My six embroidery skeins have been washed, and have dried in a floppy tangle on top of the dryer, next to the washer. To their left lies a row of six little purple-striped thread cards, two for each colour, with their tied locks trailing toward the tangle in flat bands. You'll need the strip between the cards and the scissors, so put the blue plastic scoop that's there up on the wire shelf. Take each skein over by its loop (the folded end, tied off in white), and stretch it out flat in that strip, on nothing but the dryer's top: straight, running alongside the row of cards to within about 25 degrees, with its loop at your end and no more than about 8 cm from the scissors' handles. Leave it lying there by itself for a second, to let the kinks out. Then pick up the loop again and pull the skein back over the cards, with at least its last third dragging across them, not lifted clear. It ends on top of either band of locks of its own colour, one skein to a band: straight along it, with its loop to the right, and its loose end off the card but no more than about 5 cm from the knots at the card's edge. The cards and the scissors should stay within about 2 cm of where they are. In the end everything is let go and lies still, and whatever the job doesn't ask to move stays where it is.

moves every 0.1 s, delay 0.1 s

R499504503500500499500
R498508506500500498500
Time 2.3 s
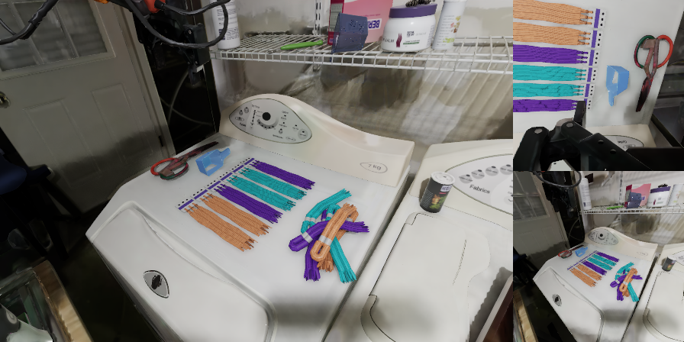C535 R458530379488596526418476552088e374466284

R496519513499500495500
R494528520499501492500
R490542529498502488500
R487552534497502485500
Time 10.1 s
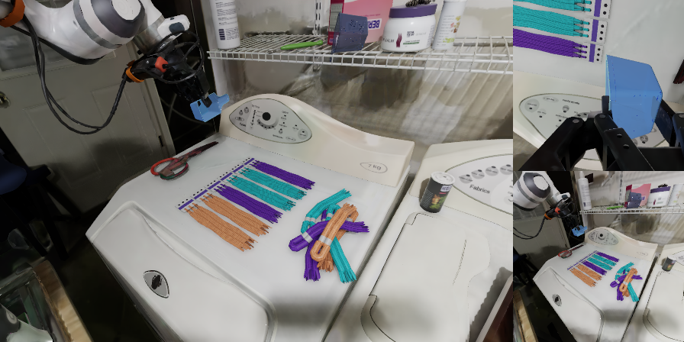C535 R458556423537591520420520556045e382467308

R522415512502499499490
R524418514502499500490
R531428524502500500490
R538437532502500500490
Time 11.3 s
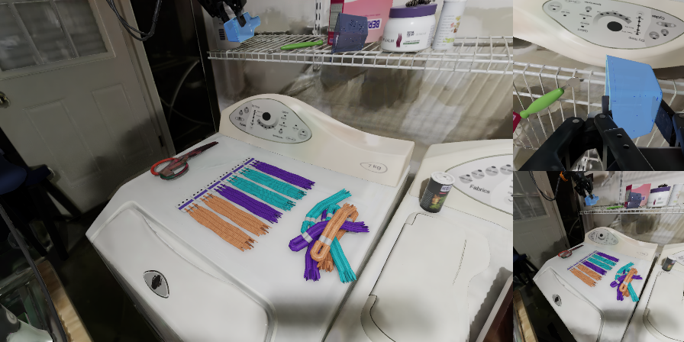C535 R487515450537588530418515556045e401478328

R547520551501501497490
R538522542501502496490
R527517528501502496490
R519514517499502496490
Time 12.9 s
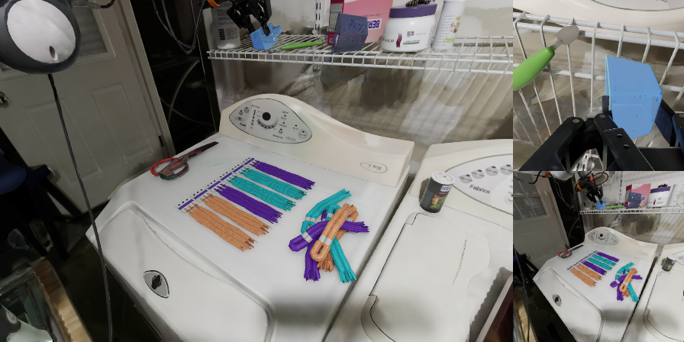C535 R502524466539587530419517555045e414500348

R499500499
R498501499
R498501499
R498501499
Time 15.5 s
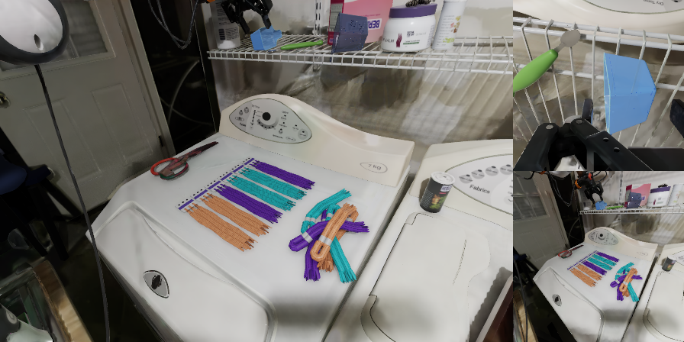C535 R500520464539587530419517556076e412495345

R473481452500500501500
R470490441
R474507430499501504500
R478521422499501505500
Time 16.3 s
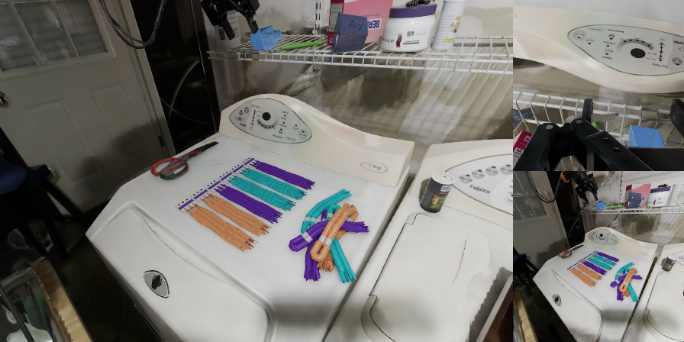C535 R491522429536590522421517558075e396472318

R516547427497501506493
R519546431497500506500
R520544434498500506500
R521543436498500506500
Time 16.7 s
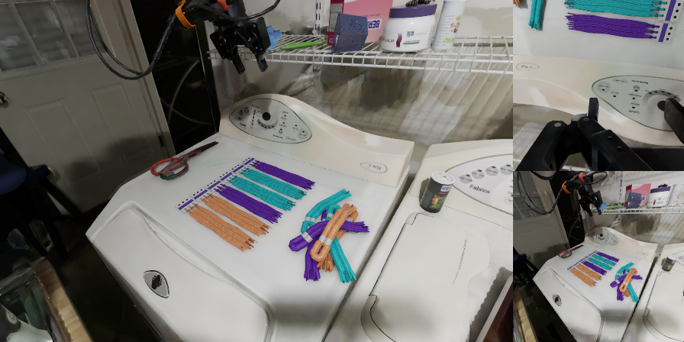C535 R496538404531594514422517560067e392469310

R522542437498501505500
R523542438498501505500
R524541439498501505494
R525541440498501505494
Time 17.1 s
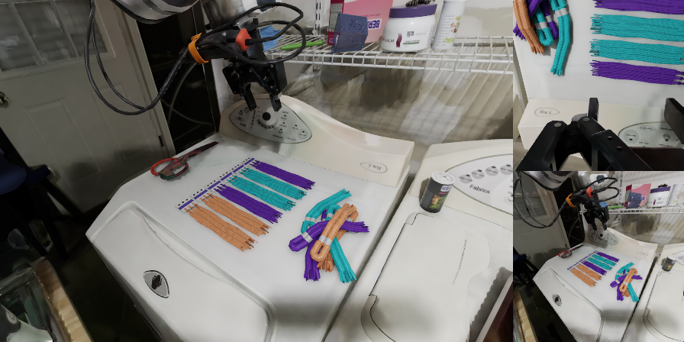C535 R501554382525597506423516561066e391468306

R527540440498501505493
R529541441498501504500
R532543442497501504500
R534545442497501504500
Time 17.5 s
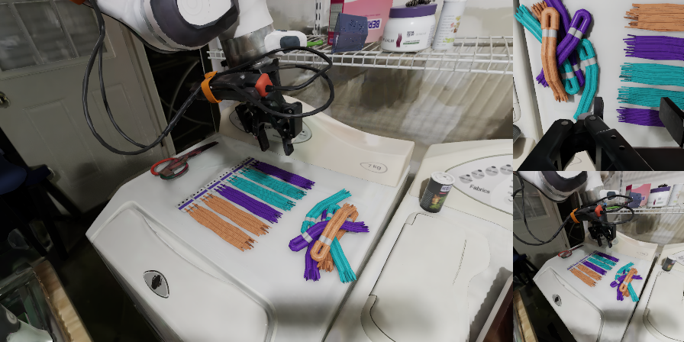C535 R505568360519598499424515563059e394468304

R535545444497501504500
R537543446496501503500
R535537455497500502494
R534531462497500501494
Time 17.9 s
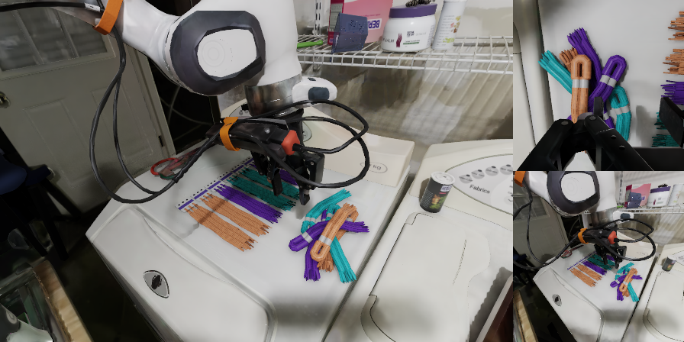C535 R510582340512599493425514565058e400470304

R530521475
R528513484499499499500
R525505493
R524500499500498498500
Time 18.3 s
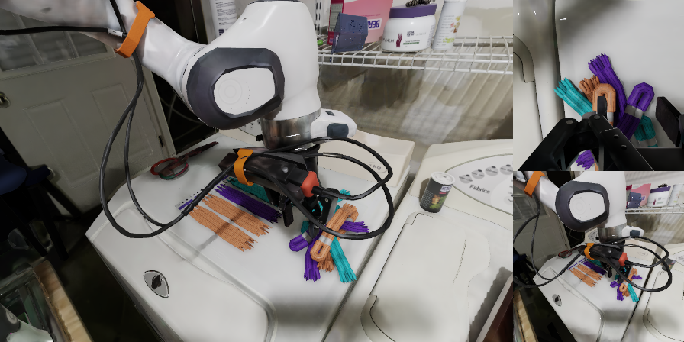C535 R513590330509599490426513566053e405472305

R523497503500498497500
R523496503500498497500
R523496503500498497500
R523496504500498497500
R521497503500498497500
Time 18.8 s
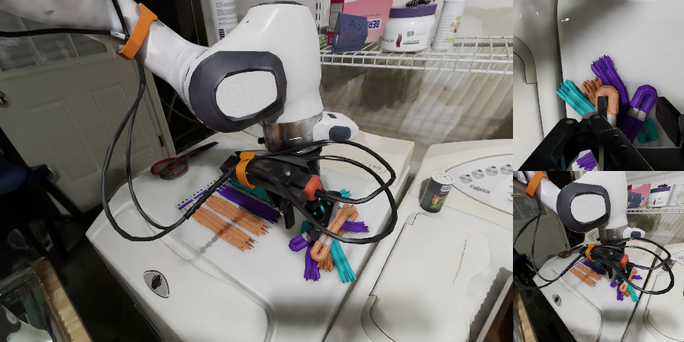C535 R514590330509599490425513565053e405472305

R517498502
R511499502
R505499501
hold
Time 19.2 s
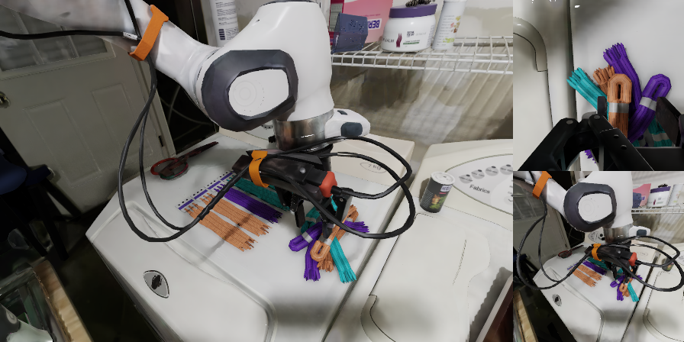C535 R519590330511599490425515564053e408473306

R498499501
R497499501
R497499501
R497499500
R497499500
R497499500
R497499500
R497499500
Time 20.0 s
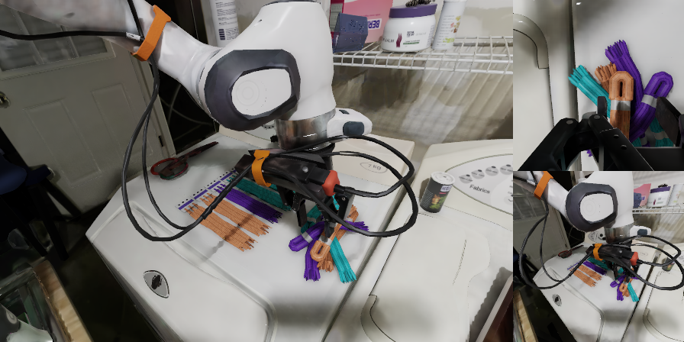C535 R519589330512599490425516564053e408474306

R497499500
R497499500
R497499500
R497499500
R497500500
R497500500
R498500500
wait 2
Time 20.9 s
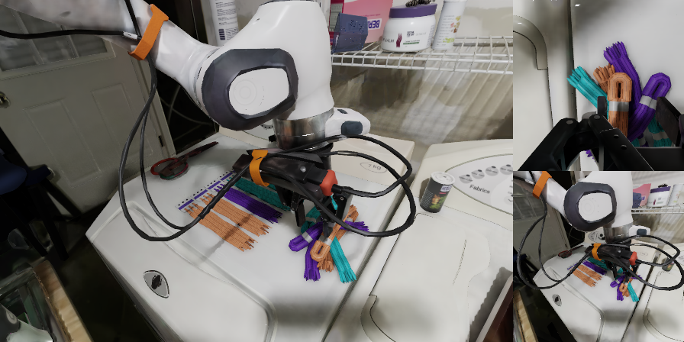C535 R519589330512599490425515564053e408473306

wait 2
R499510493503500504500
R498520485506499507500
R497529477508498510500
R499535471509497512500
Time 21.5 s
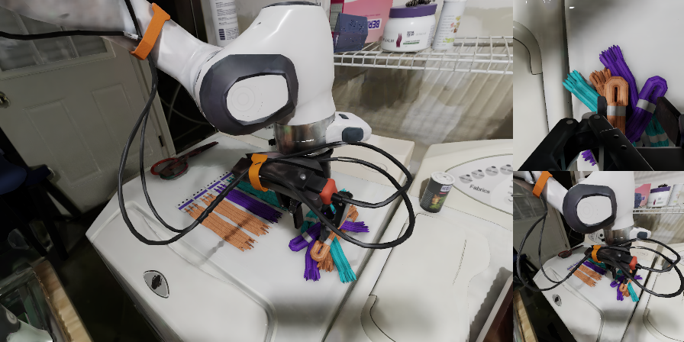C535 R517591329508599494424510565053e408473306

R501528478506497509500
R503519488503497506500
R505510498501498504500
R506504504501498502500
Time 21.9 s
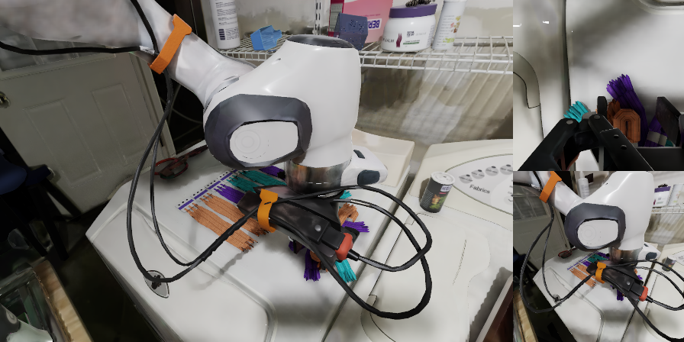C535 R516598321501600500423501564053e412475305

R506509504
R506516503
R506519502
R507520501
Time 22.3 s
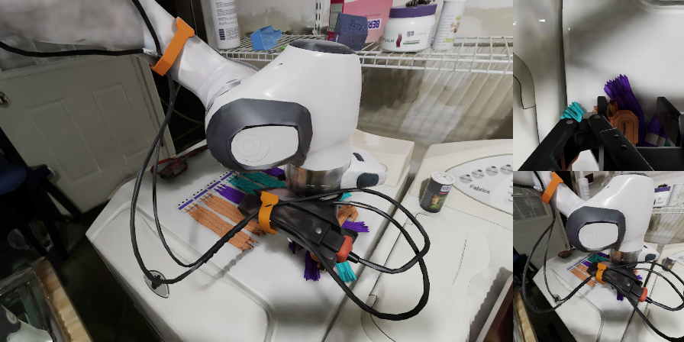C535 R515600322500600501423500563053e413476305

R509516501
R510511501
R510507502
R510505502
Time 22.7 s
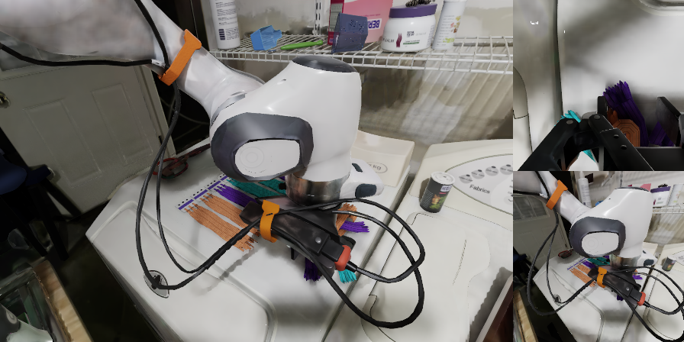C535 R515604322499600500423499563053e415477306

R509504501
R508504501
R507504503
R506503506
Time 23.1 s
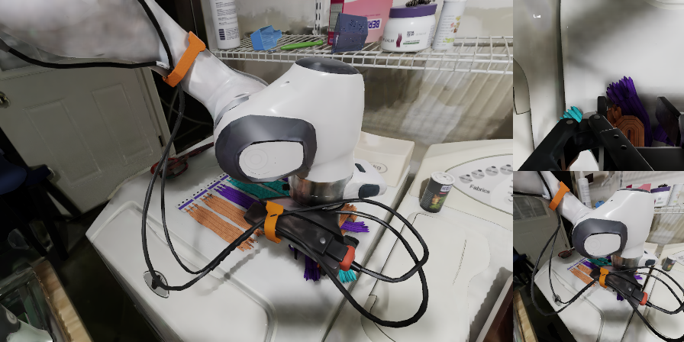C535 R517604322500600501422499563053e416478306

R507501512
R508500517
R508499516
R507499514
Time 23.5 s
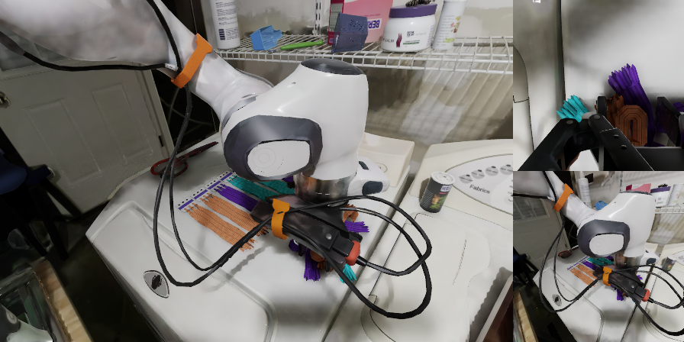C535 R519605326500600501421499562053e418479307

R503500509
R500500505499502502500
R498499503498503502500
R496498502498503502500
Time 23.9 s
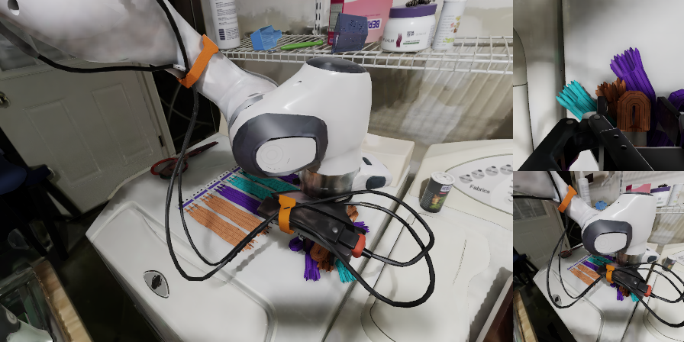C535 R522605328501600502421500561053e419480308

R495498502499502502500
R494498501499502502500
R495498500
R496498499
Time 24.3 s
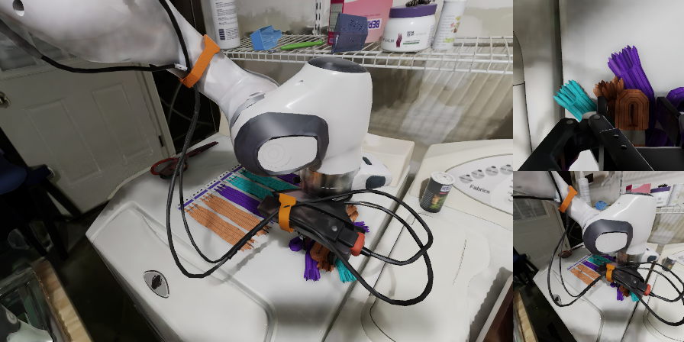C535 R521605329500600501422499562053e420480308

R498498498
R499498498
R499498498
R499498498
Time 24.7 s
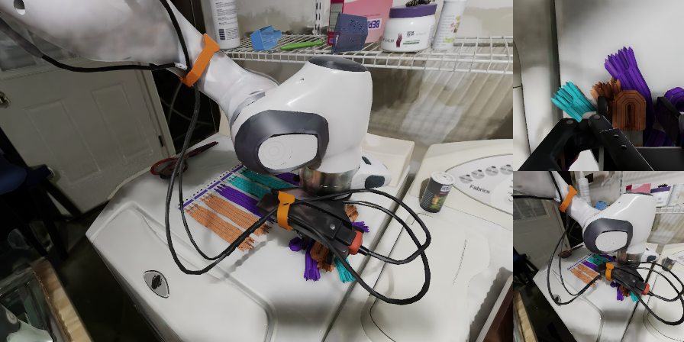C535 R521605329499600501422499563053e420480309

R499498499
R499498499
R499498500
R499498500
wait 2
